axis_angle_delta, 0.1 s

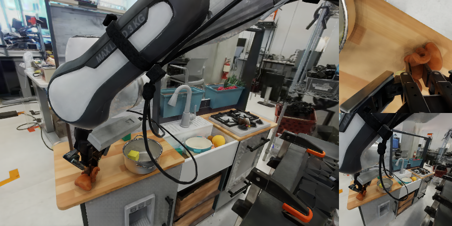R 688 349 43, 7 4 -100, -36 93 1, 19. Camera 294 455 395, 65 -65 -40, -67 -73 10

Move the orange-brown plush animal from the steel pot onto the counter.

position: 0.0 0.0 0.4; rotation: -0.79 0.60 -0.13 0.1; gripper: 3.9
